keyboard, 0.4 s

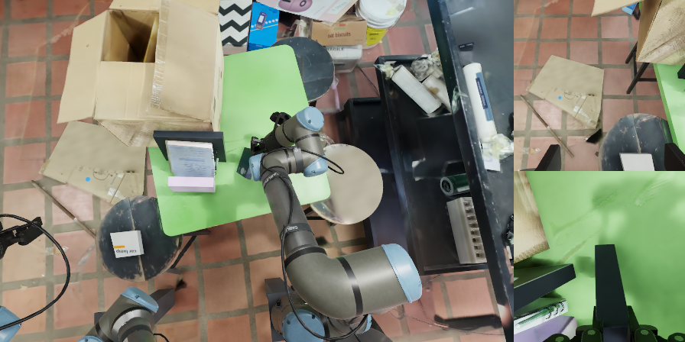R 49 1126 298, -47 87 -11, 86 43 -27, 20. L -534 809 37, -6 88 47, 99 0 12, 87. Camera 1270, 5 98 21, 100 -5 0

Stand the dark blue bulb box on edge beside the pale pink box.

R> a21 r22 s125 k7 q21 l9 x20
